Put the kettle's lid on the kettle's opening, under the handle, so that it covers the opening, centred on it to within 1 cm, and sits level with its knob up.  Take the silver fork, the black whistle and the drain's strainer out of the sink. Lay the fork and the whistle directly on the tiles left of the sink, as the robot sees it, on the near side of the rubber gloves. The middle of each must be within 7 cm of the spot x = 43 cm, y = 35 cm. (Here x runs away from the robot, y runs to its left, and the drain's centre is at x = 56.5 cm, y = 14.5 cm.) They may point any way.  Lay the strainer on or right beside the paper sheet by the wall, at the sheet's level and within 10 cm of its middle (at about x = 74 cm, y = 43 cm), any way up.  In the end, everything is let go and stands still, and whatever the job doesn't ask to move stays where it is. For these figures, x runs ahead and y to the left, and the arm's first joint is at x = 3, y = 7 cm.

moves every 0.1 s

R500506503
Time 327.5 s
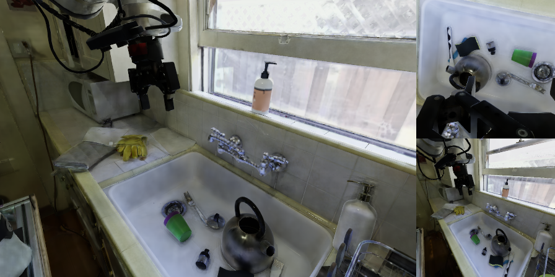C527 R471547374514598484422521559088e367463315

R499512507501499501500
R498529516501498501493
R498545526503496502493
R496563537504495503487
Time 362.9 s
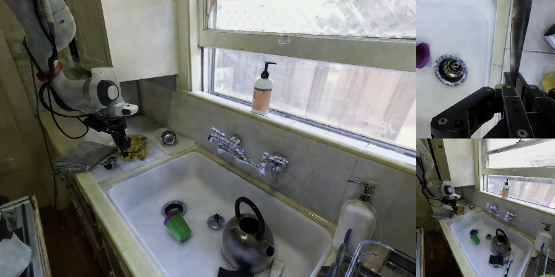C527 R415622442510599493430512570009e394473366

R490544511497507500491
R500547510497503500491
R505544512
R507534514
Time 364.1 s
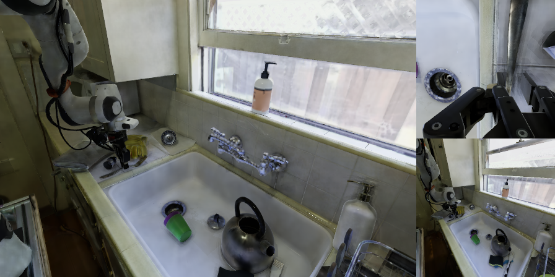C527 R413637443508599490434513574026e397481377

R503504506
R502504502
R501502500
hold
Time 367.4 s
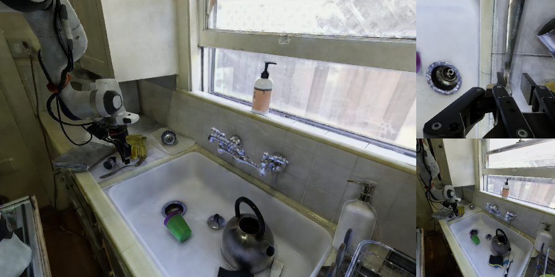C527 R414630446510599489432515572026e397479375

R513459497495490500500
R528474492490481500507
R540487489486474501507
R551496490483470501509
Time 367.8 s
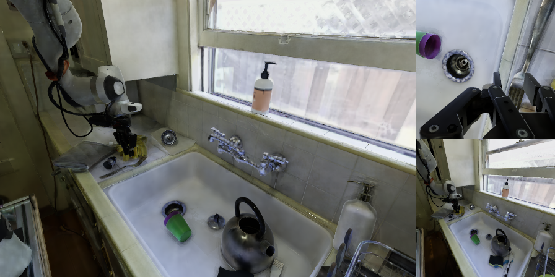C527 R422620441513597482419521555033e396475369

R558501492483467500505
R560505494482466500509
R561509495482465500505
R560513496481465500508
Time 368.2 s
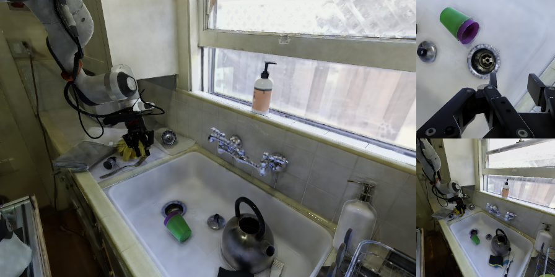C527 R439618436522593471406528519043e400477370

R560515496481465499505
R557518496482466499507
R554520496483467499500
R548522496485471500500
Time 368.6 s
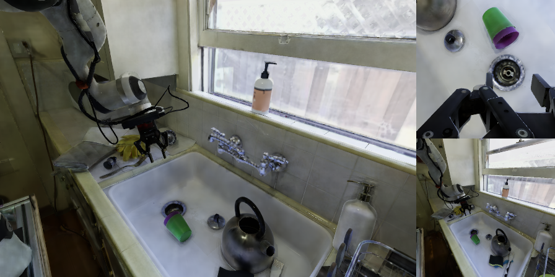C527 R454620432533588465406530485050e404480373

R544522497486474500500
R547526495485472500500
R552531493485469499500
R555539490484467499500
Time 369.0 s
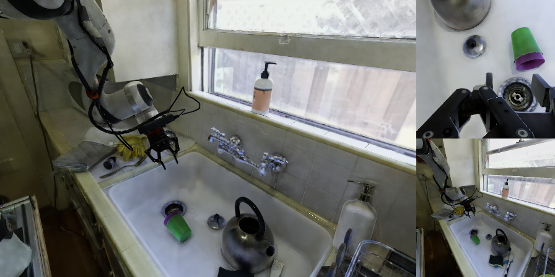C527 R470624426546580462417524450050e408484376

R556547489484465500500
R555553488484465501500
R554557488484464502500
R550558490484465502500
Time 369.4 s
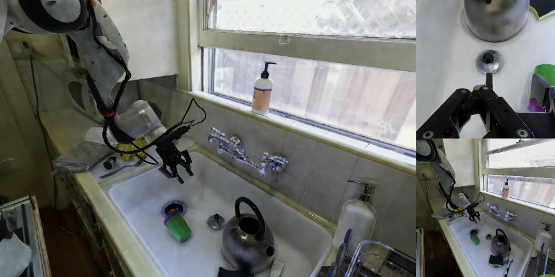C527 R486635418560572466440512421050e414491380

R547559493485465502500
R540558496488473502500
R534558499492480502500
R531563502496487502500
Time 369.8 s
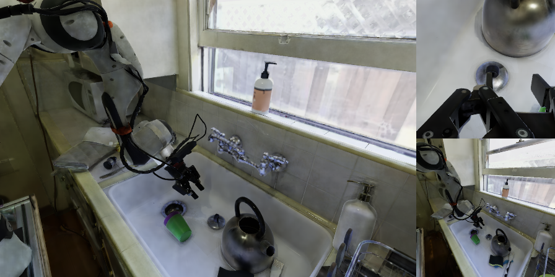C527 R497646413567568472460501408050e419500384

R530568503499492502500
R524562505501495502500
R519555507502497502500
R511540509503498501500
